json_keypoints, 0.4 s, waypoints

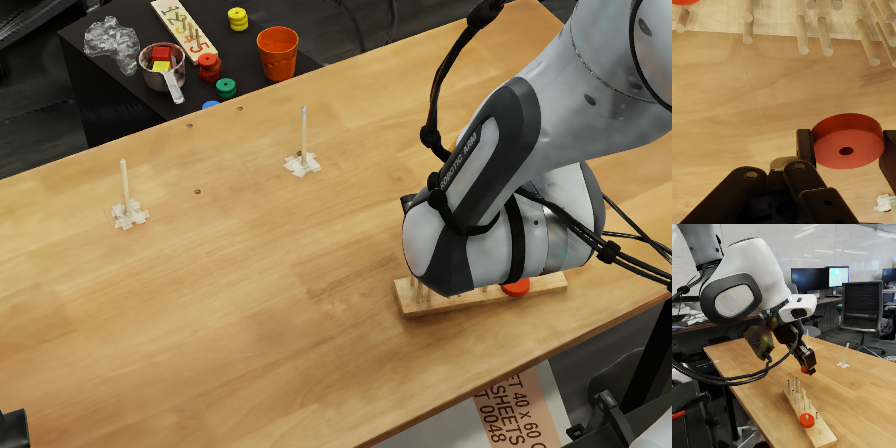R 483 -14 109, 42 -2 -91, 16 99 5, 36. Camera -156 437 1003, 59 -28 -76, -44 -90 0
{"arm": {"points": [432.5, -11.1, 217.9, 478.1, -41.4, 107.5, 487.2, 13.9, 110.4]}}

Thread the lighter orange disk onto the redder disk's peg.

{"arm": {"points": [380.9, -53.6, 217.8, 429.9, -73.0, 109.5, 434.3, -53.2, 109.8]}}
